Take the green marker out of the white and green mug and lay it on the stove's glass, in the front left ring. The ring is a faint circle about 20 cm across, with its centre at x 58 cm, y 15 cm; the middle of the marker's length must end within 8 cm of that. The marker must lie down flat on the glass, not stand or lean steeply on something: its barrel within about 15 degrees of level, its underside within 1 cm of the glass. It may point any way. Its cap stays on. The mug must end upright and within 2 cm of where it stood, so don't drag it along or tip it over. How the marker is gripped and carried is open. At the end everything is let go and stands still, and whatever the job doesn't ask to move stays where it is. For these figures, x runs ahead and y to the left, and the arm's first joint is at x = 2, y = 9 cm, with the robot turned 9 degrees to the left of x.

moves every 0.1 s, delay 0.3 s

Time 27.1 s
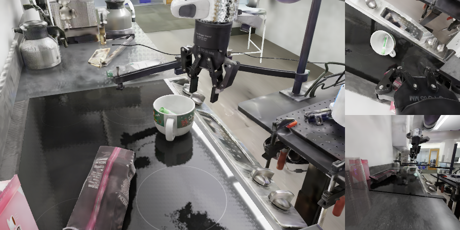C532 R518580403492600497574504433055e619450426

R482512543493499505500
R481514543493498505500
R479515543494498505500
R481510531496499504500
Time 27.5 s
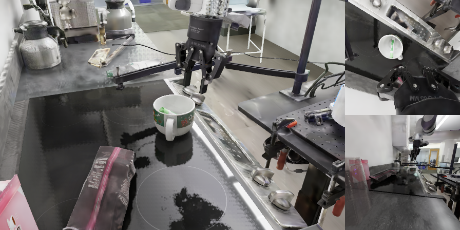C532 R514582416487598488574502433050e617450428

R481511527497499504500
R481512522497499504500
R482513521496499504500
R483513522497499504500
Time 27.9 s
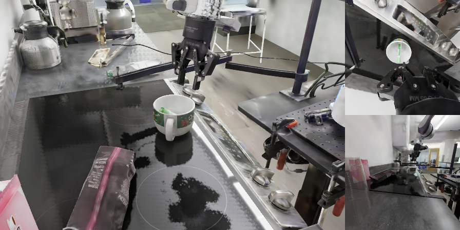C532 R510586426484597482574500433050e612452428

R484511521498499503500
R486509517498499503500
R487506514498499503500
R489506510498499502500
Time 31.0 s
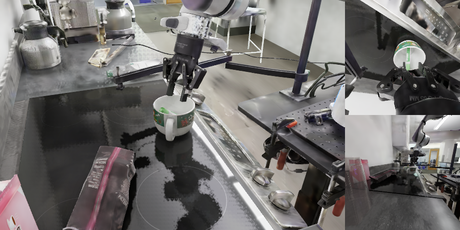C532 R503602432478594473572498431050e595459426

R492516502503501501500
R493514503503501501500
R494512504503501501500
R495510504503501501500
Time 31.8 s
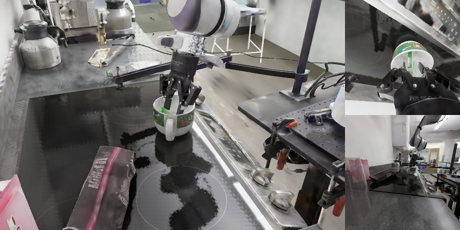C532 R500612430478594474571497430050e586464423

R498503505504501501500
R498502505503501502500
R498501505503501501500
R499501505503500501500
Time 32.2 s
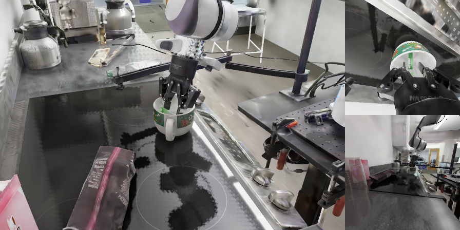C532 R500613430478594474571497430050e585465423

R500501504
R500501502
R501501501
hold
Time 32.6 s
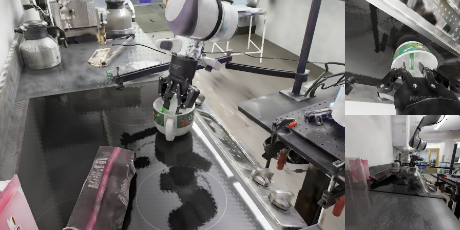C532 R499613431477594476571499430050e584466423

hold
hold
hold
R501500500500500500460
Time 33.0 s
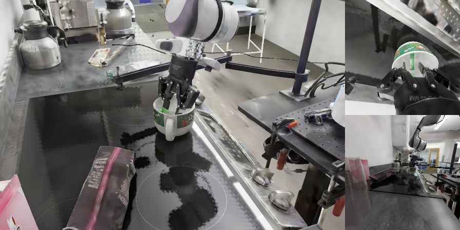C532 R499613431477594476571500430050e584466423

R501500500500500500460
R501500500500500500460
R501500500500500500463
R501500500500500500473
R501500500500500500482
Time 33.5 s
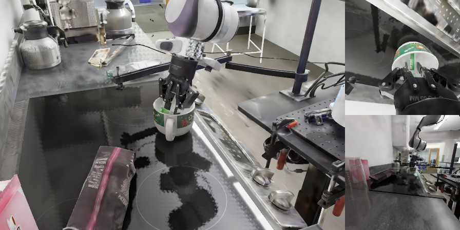C532 R499613431477594476571500430028e584466423

R501500500500500500483
R501500500500500500483
R501500500500500500483
hold
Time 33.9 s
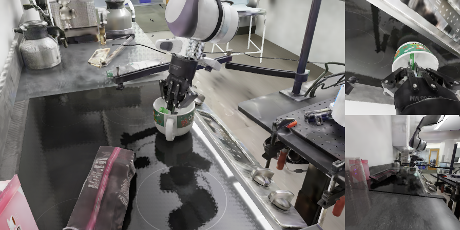C532 R499613431477594476571500430018e585465423

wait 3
R502492501
R503485501
R502467499
R500451497
R497434487500502499490
R498425476500502498490
R503437462501502494490
R508452454503502491490
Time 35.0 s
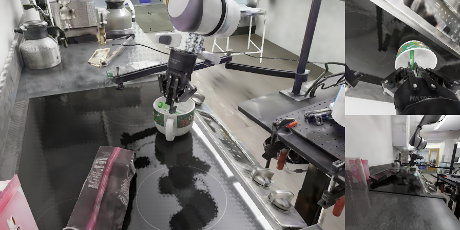C532 R497605432477595479572502431018e590462424

R511467452506502489490
R512484452508503488490
R512495453508503488490
R509501455509503488490
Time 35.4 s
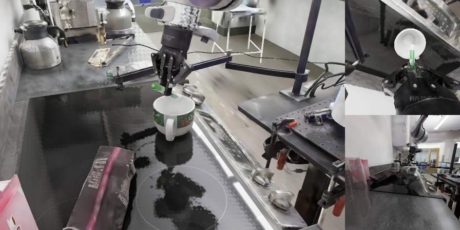C532 R496589421482597483573502432018e600456423

R506506458510503488490
R503511460511504488490
R501516460511504488490
R500521461512504488490
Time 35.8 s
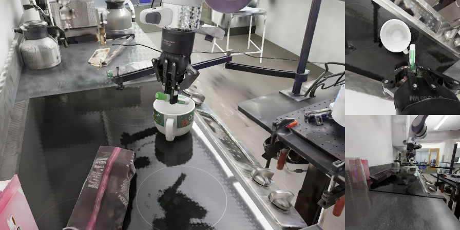C532 R501588405491599491573500432018e601456419

R500524461512503489490
R499525462513503489490
R499527463513503489490
R498528464513503489490
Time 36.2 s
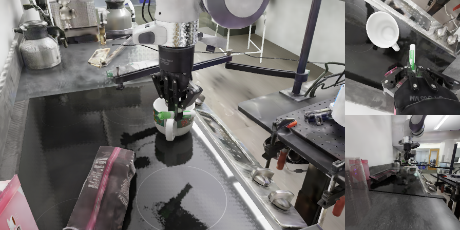C532 R503593393502600500573499431018e597459412

R498529465514503489490
R497532467514502489490
R497534469514502489490
R496535471514502490490
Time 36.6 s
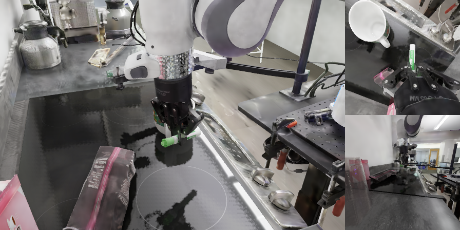C532 R506601381512599509572498431018e590466403

R494526480512502493490
R493525486509502496490
R494522491507503498490
R495520494506503499490
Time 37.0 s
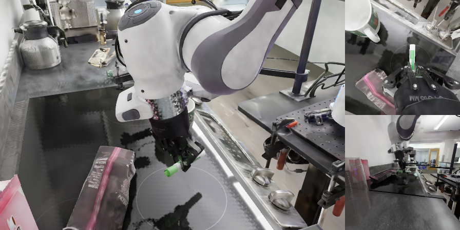C532 R507613371522596519573497431018e583477394

R497517495505503499490
R497515494505502499490
R497512494504502500490
R496510494504502500490
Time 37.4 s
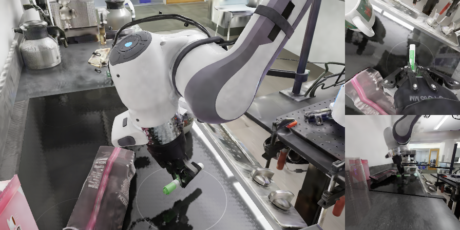C532 R507619369524595521572497431018e580482390

R496509495503503500490
R496508496503503501490
R496509496503503501490
R496508496503503501490
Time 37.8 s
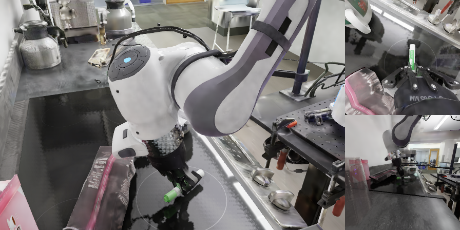C532 R507623368524594522573498431018e578485389

R496506496503503501490
R495503497502503501490
R495501497502502501490
R495500497502502501490
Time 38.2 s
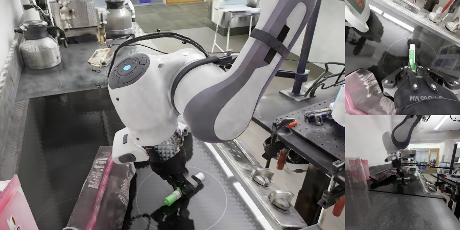C532 R507625368525594523572498431018e578487388

R496500497502502501490
R497501498502502501490
hold
hold
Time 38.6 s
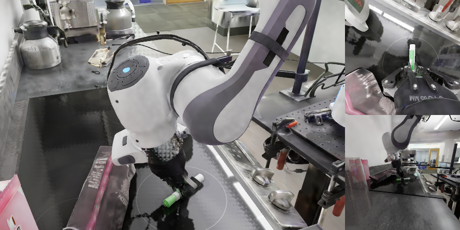C532 R506625368524594523572498431018e577487388

hold
R501499501
R501499502
R501499503
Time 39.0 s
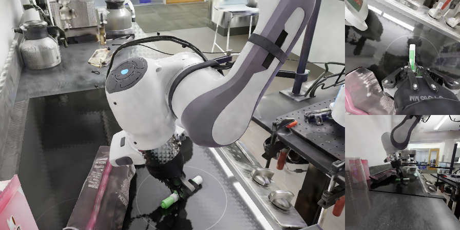C532 R506625367524594523571499429018e577488388

R501499503
R500499503
R500499502
hold
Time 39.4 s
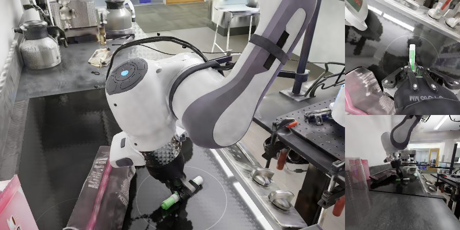C532 R506625367524594524571500430018e577488387

hold
hold
hold
R500499500500500500519
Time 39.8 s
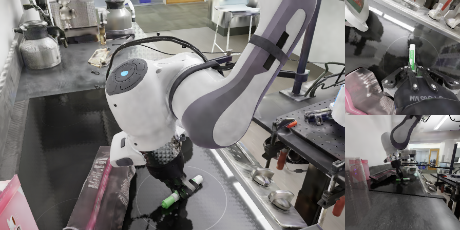C532 R506625368524594524571500430018e577488387

R500499500500500500519
R500499500500500500519
R500499500500500500511
hold
hold
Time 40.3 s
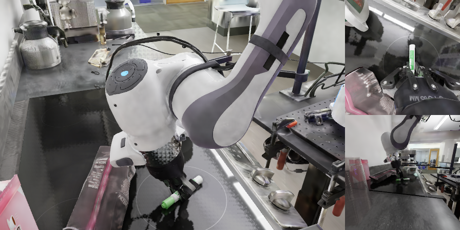C532 R506625368524594524571500430034e577488387

hold
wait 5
R500492499500500500519
R499485498500500500519
R497468496500500500537
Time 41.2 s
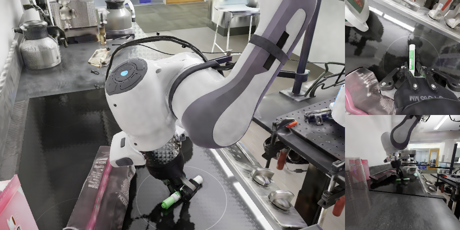C532 R506625368524594524571500430037e577488387

R495454494500500500528
R494441493499501500533
R494434492499501500524
R497452495499501500515
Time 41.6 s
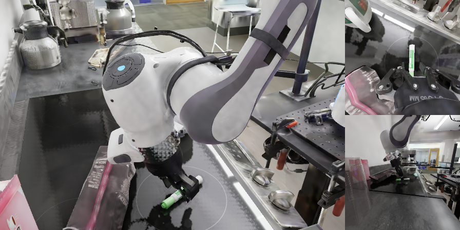C532 R505620367524594525571500430066e579486388

R500472497499500500506
R503491500
R504502501
R504505501
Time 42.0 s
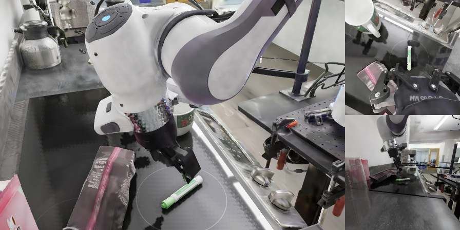C532 R503603364524594524571500429090e582480390

R503504501
R502504500
R501503499
R500502499
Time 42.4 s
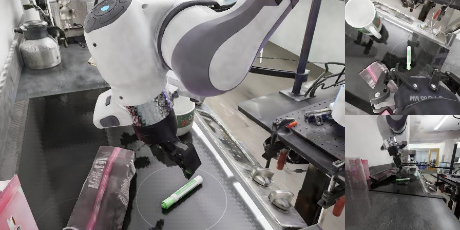C532 R503602365525594524571500430090e582479391

R499501499
R498501499
R498501499
R498501499
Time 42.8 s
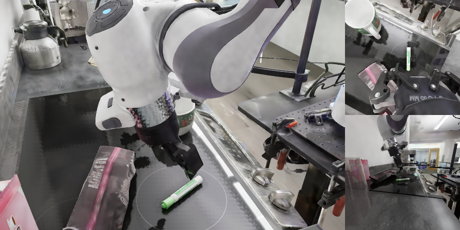C532 R504603365525594525571500430090e582479391

hold
hold
hold
hold
hold
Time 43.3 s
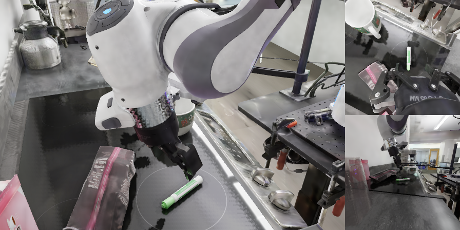C532 R503603365524594524571500430090e582479391

hold
hold
hold
hold
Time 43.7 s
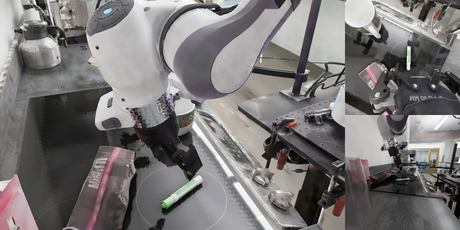C532 R503603365524594524571500430090e582479391

hold
hold
hold
hold
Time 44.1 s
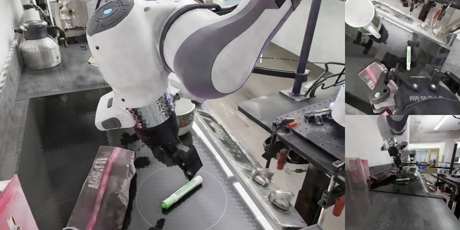C532 R503603365524594524571500430090e582479391

hold
hold
hold
hold
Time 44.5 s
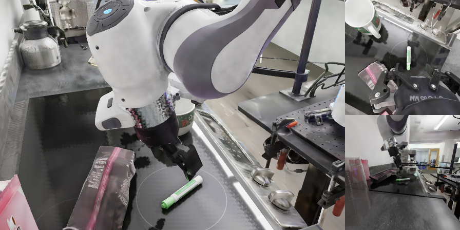C532 R503603365524594524571500430090e582479391

done
